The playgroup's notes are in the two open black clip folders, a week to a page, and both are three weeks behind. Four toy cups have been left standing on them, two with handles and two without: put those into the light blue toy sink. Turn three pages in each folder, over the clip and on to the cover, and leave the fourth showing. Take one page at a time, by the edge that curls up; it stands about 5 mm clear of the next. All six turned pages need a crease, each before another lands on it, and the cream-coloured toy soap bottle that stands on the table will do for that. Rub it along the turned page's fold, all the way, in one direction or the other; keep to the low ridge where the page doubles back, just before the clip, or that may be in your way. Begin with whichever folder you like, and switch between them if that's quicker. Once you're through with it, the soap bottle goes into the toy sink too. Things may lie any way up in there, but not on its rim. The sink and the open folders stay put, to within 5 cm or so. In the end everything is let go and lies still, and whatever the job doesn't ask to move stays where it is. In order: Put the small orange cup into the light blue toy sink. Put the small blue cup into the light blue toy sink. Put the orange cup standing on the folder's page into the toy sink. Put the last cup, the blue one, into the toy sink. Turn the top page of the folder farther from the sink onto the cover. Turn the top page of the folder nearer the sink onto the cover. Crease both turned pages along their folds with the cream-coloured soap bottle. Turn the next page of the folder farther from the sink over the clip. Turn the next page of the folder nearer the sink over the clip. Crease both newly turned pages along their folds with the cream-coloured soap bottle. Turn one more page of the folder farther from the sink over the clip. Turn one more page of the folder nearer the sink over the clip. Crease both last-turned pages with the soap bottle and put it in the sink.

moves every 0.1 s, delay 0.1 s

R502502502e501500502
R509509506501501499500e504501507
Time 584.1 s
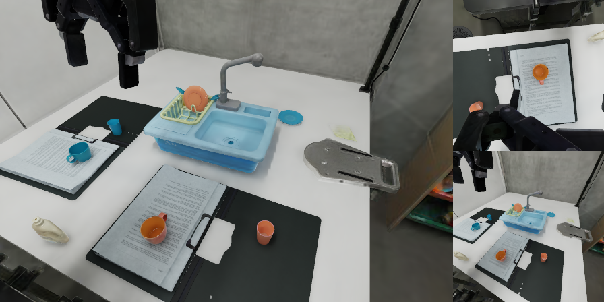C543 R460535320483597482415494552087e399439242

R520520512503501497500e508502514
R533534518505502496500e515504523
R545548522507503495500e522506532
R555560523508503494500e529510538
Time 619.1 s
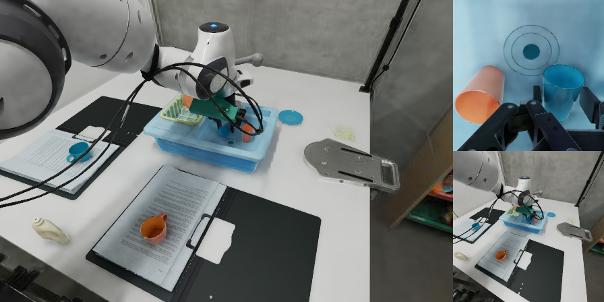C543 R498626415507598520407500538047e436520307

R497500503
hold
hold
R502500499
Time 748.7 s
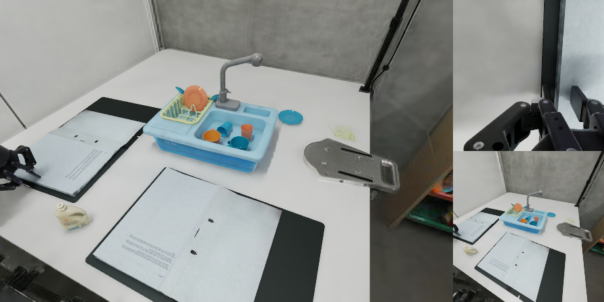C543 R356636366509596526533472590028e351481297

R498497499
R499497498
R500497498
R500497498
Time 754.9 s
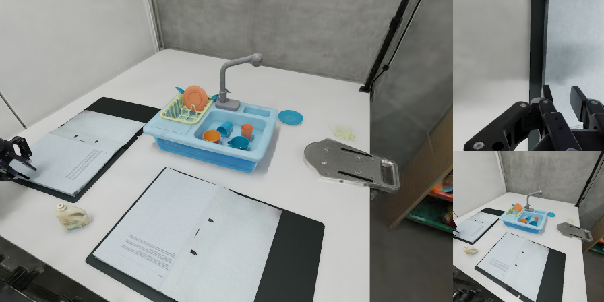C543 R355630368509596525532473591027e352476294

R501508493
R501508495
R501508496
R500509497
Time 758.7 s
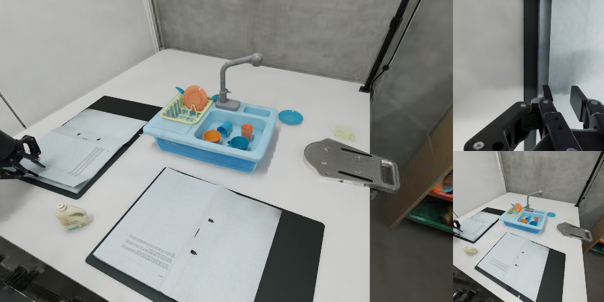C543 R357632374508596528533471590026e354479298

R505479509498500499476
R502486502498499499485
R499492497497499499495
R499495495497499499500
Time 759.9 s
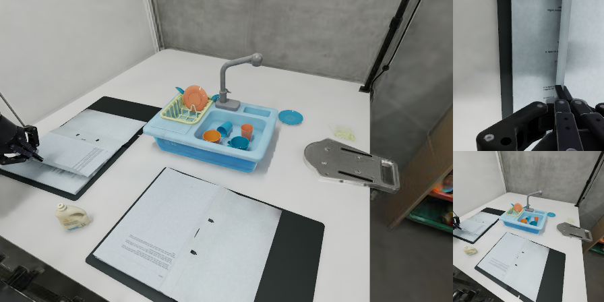C543 R359626377509596526532473591001e355475296

R501500497
R501500498
R502500500
hold
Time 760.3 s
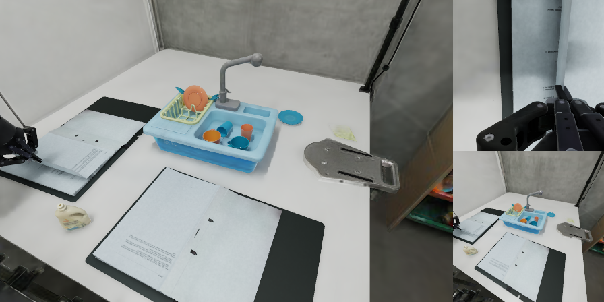C543 R359626377509596525532473591001e355475296

hold
hold
hold
hold
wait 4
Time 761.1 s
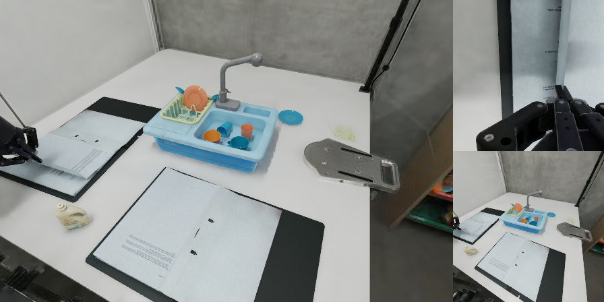C543 R359626376509596525532473591002e355475296

hold
hold
R501478509
R502457517498500501498
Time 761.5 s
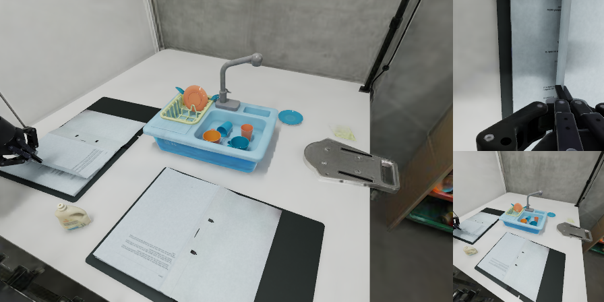C543 R359625377509596526533473591002e356473295

R503440528496499502498
R501429535493499503498
R502434545491498504498
R501443552490498504498
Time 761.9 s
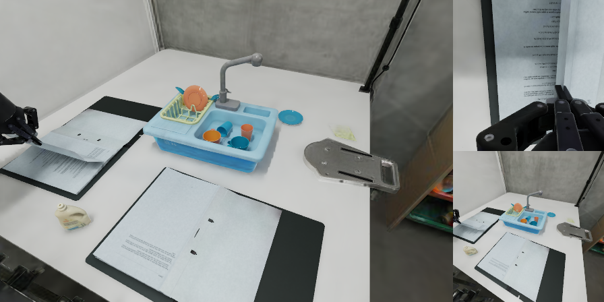C543 R362611384508597523534476591001e360468292

R501461554491497503498
R502476555492497503498
R498490545493496502498
R497499545494496501498
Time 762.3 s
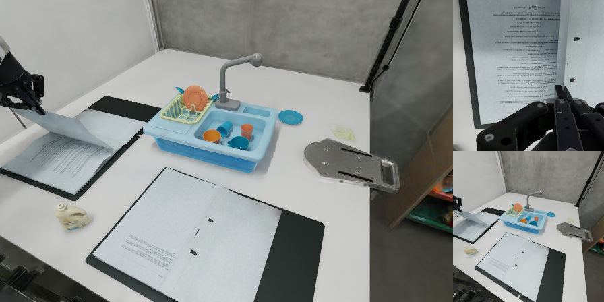C543 R366596397504599515535484592001e366464292

R496505548494496501498
R496508552494496501498
R496511555494496502498
R496516556496496502498
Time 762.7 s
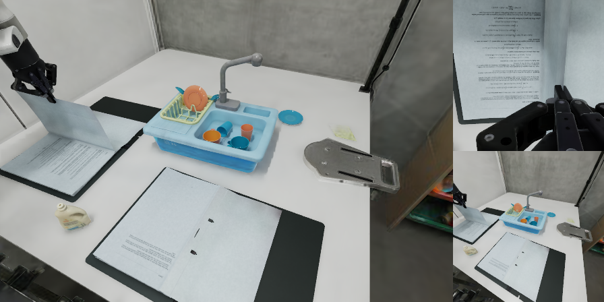C543 R371593410504599510536490593001e368472299

R496520557497496502498
R495524554498496502498
R495526551498496502498
R493526543498496502498
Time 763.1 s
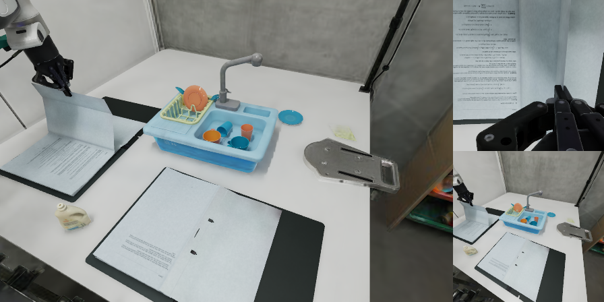C543 R375596421504600508536491593001e371481307

R493525535499496502498
R493523529499496502498
R493521526499496502498
R491516520499496503498
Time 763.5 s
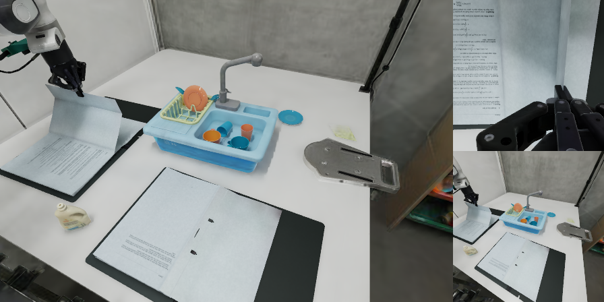C543 R378601429504600507536492593001e373491312

R488512515499496503498
R486509511499496503514
R483507508499495503510
R482506506499495503508
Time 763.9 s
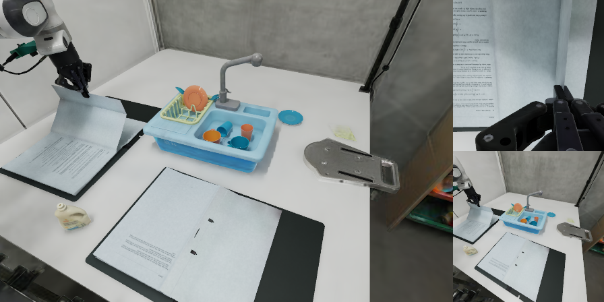C543 R380603432504600507536492593008e375496314

R482507504499496503500
R484506505500497503500
R488503506501498502500
R493499506
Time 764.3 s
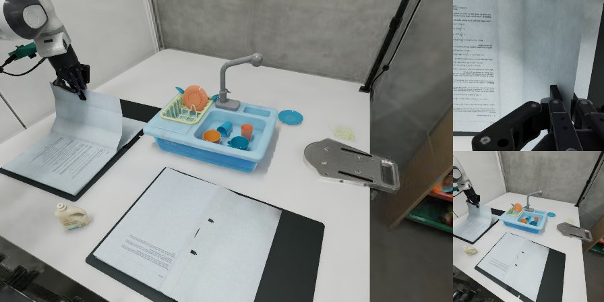C543 R376606432502600506533494594011e375498315

R497496504
R499495502
R501497500
R502498499
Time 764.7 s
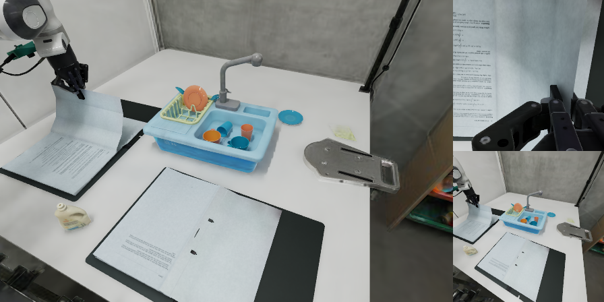C543 R375605433501600507532493594011e375500315

R502499498
R503476500499500500517
R503454501499500500517
R511456488498494499513
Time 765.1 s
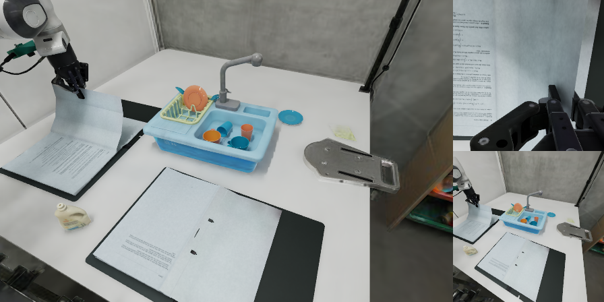C543 R375602434501600507532493594024e375498315

R518467474497488498500
R521484465496486498500
R525500454495485497500
R526509449495483496500
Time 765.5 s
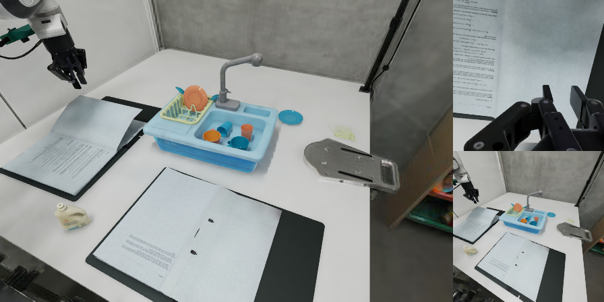C543 R380595430501600504521496598027e376491313

R524511449496483496500
R523510448496482497500
R522509447496482497500
R521507448497482497500
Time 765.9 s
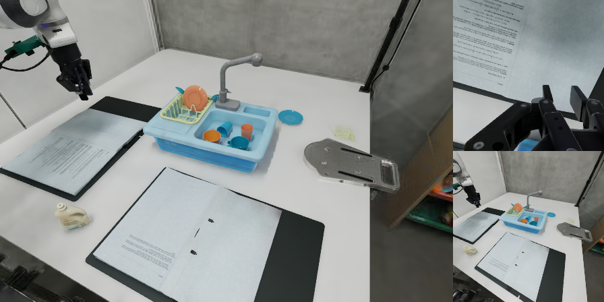C543 R387599420503600500506500600027e377485310

R521506447497482498500
R521507446497481498500
R520506448497481498500
R520506448497481498500
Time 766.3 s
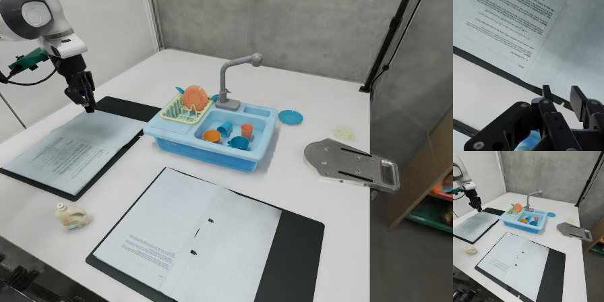C543 R394603409505600496488504599027e379479308

R520506447497481498500
R519506449498481498500
R520506449498481498500
R520506448497480498500
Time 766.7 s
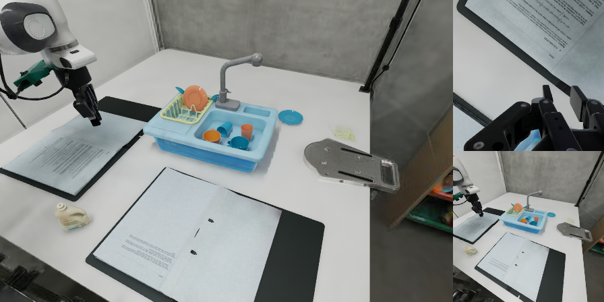C543 R402607397508599493471509595027e381474305

R519506450497481498500
R519506450497481499500
R519506449498481499500
R518505451498481499500
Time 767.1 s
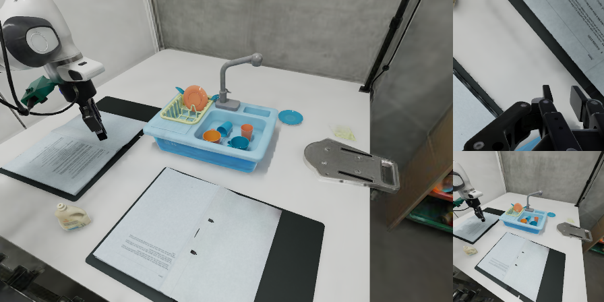C543 R409611385512599490455514588027e383471303

R518505450498481499500
R518505450498480499500
R517504452498481499500
R518505451498480498500
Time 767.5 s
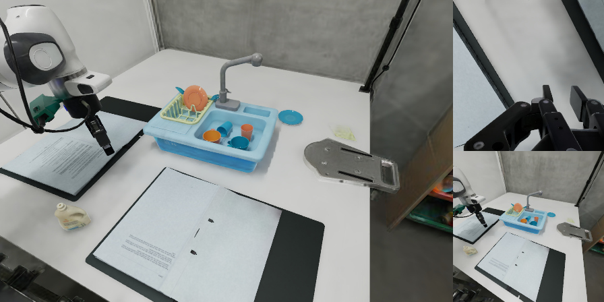C543 R416615374515598488440518578027e386468301

R518505451498480498500
R518504452498481498500
R518504452498480499500
R519504452497480499500
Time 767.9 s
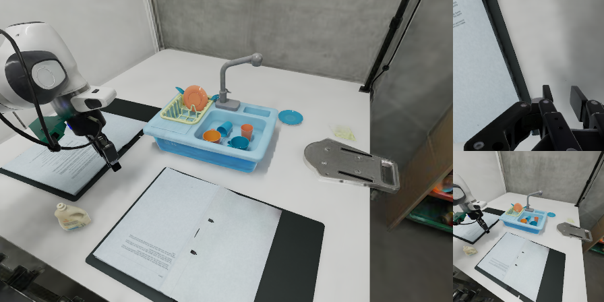C543 R423620362519597487428523565027e388466300

R518504453498481499500
R517508455498481499500
R515510457498482500500
R512511463499484500500
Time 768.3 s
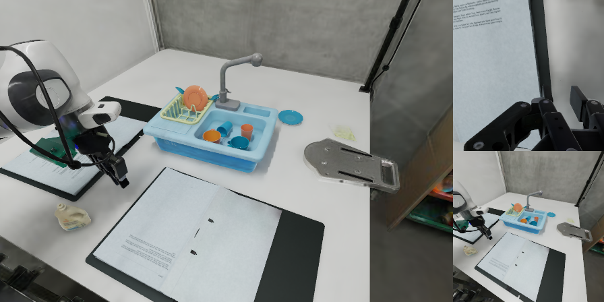C543 R430623351523596487418527550027e390466299

R507515473500489500500
R503519482501493500500
R500520489501495500500
R499516492501496500500
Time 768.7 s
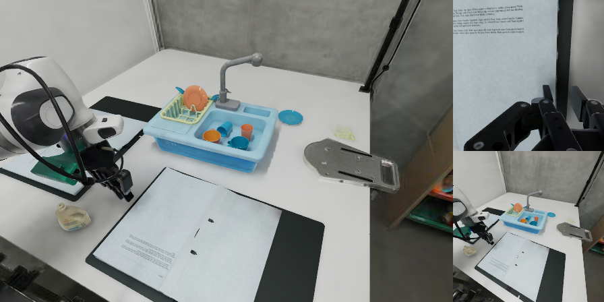C543 R433628344524596487414528543027e391467301

R499514495501496500500
R500511497502497501500
R500511499502497501500
R500509499502497501500
